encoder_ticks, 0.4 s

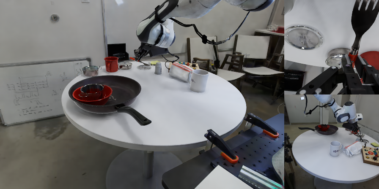R joints -15 66 15 -67 5 167 -29, 884 -56 93, 59 14 -80, -20 98 2, 15. Camera -36 470 399, 76 -46 -46, -51 -86 2
1878,2798,2223,1284,2106,3947,1720,15

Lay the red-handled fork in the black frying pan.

1781,2658,2352,1059,2078,3935,1561,0
